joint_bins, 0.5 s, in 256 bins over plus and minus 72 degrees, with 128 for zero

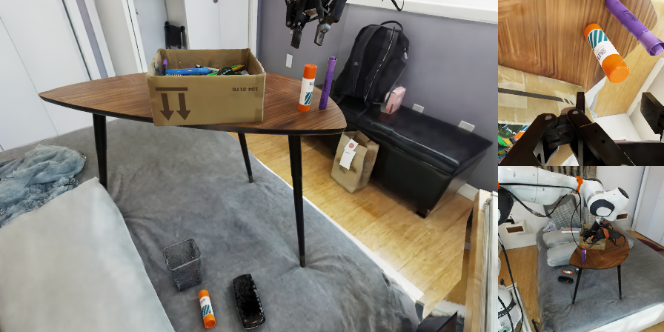R joints -19 12 4 -96 25 91 -93, 563 -29 146, -15 48 -87, -95 18 26, 54. Camera 296 548 275, 46 -65 -60, -80 -60 2

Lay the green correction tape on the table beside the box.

149 117 134 105 82 185 177 187
